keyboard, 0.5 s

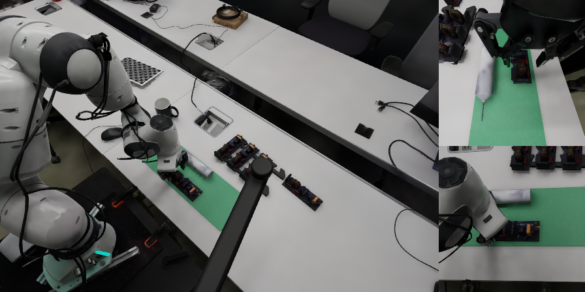R -185 924 495, -1 100 0, -69 0 -72, 71. Camera 977, 0 82 57, 100 0 0

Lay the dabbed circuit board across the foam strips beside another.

> x55
